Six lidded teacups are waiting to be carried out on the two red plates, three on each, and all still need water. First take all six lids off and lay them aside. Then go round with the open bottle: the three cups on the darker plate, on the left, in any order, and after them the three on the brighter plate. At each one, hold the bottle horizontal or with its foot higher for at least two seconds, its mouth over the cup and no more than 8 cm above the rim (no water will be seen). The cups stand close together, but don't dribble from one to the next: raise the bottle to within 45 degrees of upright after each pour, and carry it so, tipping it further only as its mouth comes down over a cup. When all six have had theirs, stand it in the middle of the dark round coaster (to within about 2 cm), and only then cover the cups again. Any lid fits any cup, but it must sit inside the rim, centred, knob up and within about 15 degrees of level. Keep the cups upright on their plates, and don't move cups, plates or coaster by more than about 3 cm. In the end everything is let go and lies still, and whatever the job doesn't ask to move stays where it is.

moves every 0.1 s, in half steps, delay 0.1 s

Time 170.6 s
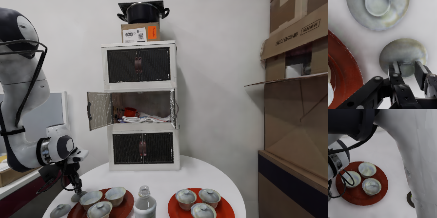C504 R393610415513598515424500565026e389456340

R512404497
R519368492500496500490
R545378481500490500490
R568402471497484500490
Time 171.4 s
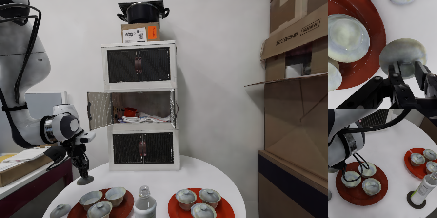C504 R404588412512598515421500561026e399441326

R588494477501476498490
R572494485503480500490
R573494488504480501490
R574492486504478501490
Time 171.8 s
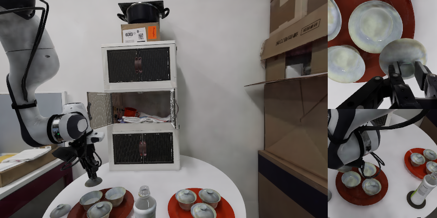C504 R417588407511598514417502555026e405439324

R584492486506476502490
R570492491507480501490
R573492491507482501490
R574494489507480501490
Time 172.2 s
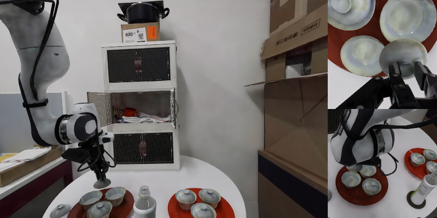C504 R428588404510598515412502547026e412439323

R570494491506480502490
R572506492507482501490
R564514496507484501490
R548516499506486499490
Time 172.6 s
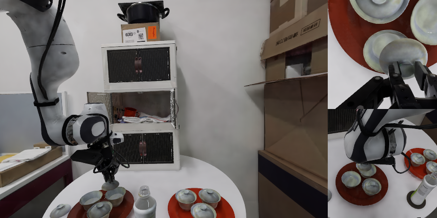C504 R439589401508598515408501540026e418438322

R528528506506490499490
R513534513506494499490
R504534518507496501490
R504530518507496501490
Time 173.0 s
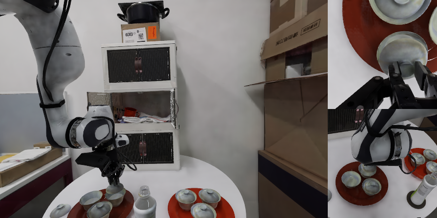C504 R443590399508598516407501537026e421439322

R505524519506496499490
R508518519506498499490
R510516520506498499490
R510516520506498499490
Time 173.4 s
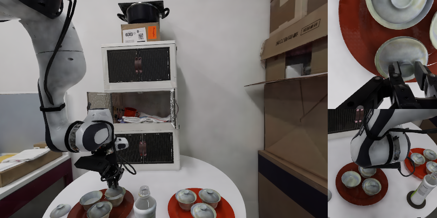C504 R442594398507599516407501537026e422441324

R508518522506498499490
R510520520506498499490
R510522520506498499490
R510524523506498499490
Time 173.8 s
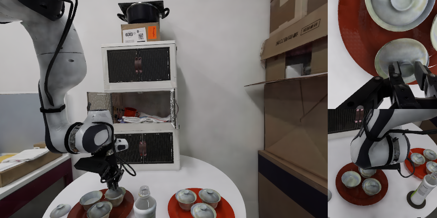C504 R442595398507599515407501537026e422441325

R510524523506498499490
R512520524506498499490
R512516524506498499490
R512516524506498499490
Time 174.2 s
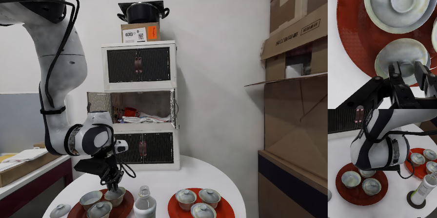C504 R442596398507599516407501537026e422442326

R512516524506498499490
R512516524506498499490
R512516524506498499490
R510516520
R507514513
R503506510
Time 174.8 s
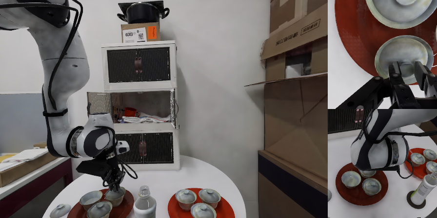C504 R443598400507598518407500536026e423444328

R500504500
R498504496
R498504496
R498504496
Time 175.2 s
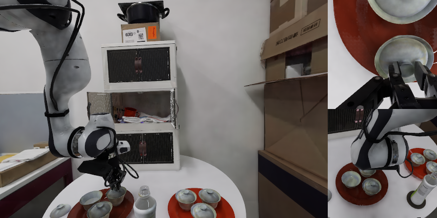C504 R443598401507598519407500536026e424444329

R498504496500500500520
R498504496500500500520
R498504496500500500520
R498500496500500500512
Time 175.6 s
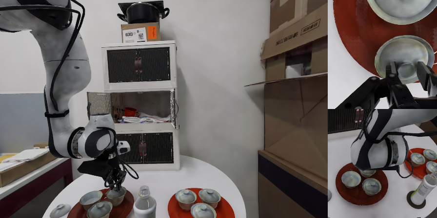C504 R443598401507598519407500536033e424444329

R496470499
R493444499
R464436495496500502500
R434436484492500504500
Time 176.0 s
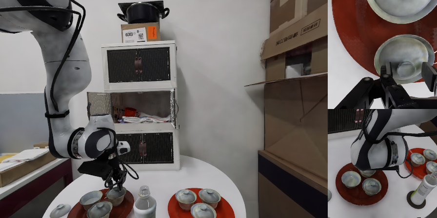C504 R443598402507598519407500536045e423444329

R410444473488500503500
R393456465486502505500
R388468462486504505500
R393476458485506503500
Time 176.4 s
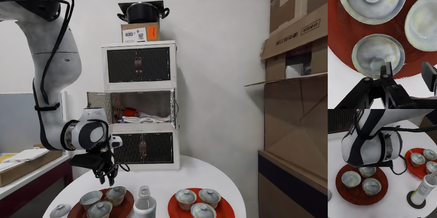C504 R432593402505599516406499533045e418441325

R424480461489506501500
R425480463489506501500
R424480461489506501500
R414480461486508502500
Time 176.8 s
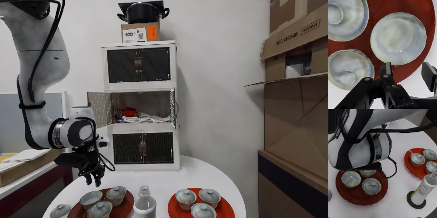C504 R419592400503599513406499533045e413439324

R428478465489506501500
R423480466489506501500
R420480466489506501500
R410482463486506502500
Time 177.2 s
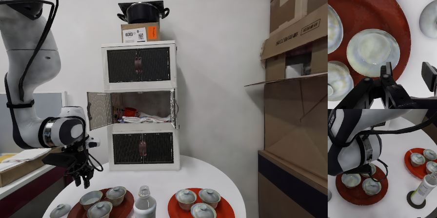C504 R407592398502600509406499533045e409439323

R428482469489506501500
R431496472490506500500
R434512474488508499500
R428528475487508500500
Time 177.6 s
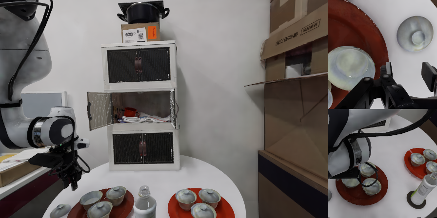C504 R396593396500600505406498533045e406439323

R445526480488506499500
R463542486491506498500
R481548493494506498500
R489552494494506498500
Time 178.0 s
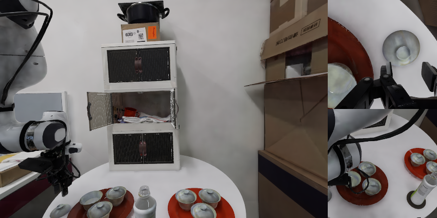C504 R388598393499600502406499533045e403441327

R491548498497506498500
R492542501498506499500
R492530501500506497500
R493524502
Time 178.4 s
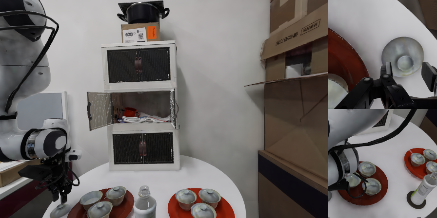C504 R387605392499600499406499533045e402446332

R494518501
R496516502
R499514502
R500514500
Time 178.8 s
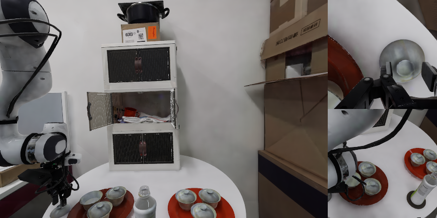C504 R386609393499600499406499534045e402448335

R502510501
R503506500
hold
hold
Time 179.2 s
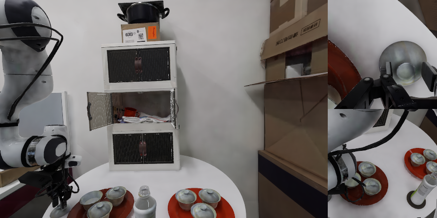C504 R386611393499600499406499534045e401450337

R500494500
R500494500
R500494500
R501494498
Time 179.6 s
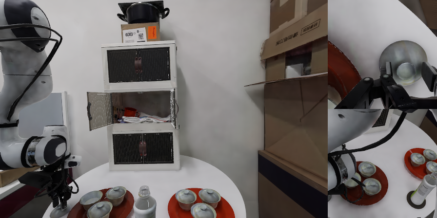C504 R386611393500600499406500535045e401450337

R504494498
R504494498
R504494498
R501494498
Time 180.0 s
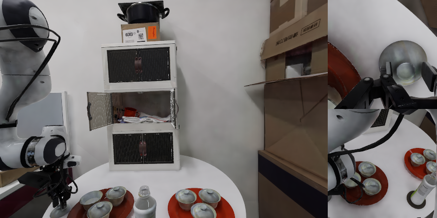C504 R386611393501600500407501536045e400450337

R500494497
R501496496
R501498496
R501498493
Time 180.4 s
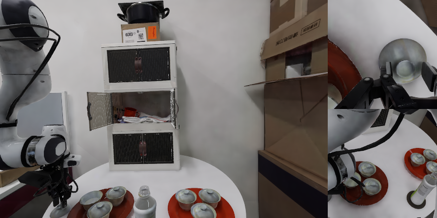C504 R386611393501600500407501536045e400450337

R501500493
R502500494
R501500496
hold
hold
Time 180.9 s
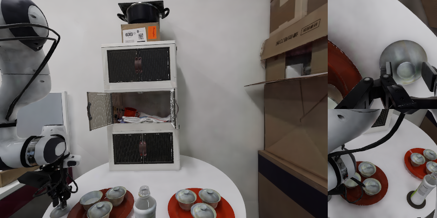C504 R386611393501600500407501536045e400450336

hold
R500500500499500502460
R500500500499500502460
R500500500499500502460
R498500499499500502467
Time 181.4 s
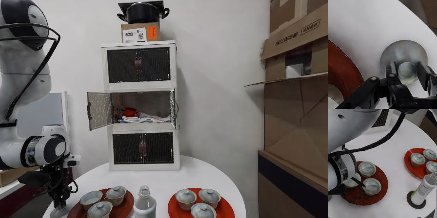C504 R386611393501600500407501536030e400450336

R498500499500498500474
R498500499500498500475
R498478499500498500475
R498456499
R504414501
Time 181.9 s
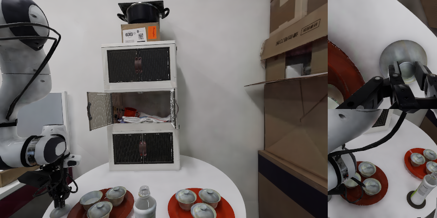C504 R386610393500600500407500536026e400449335

R513380500
R546374500
R578380497
R599416496
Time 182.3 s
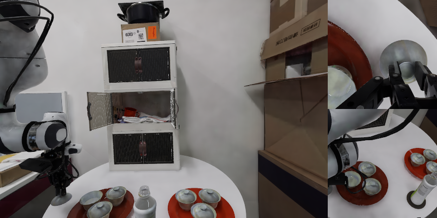C504 R389596394501600499407501536026e403441326

R603452494
R595480495
R590498498
R586504503
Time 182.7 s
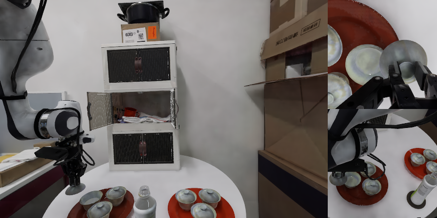C504 R405587393501600500407501536026e409436318

R568504507
R554518509
R543528510
R529530512
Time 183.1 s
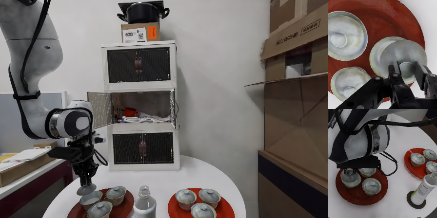C504 R416588393501600499407502536026e412436318

R516538515
R510542520
R503536525
R504532528
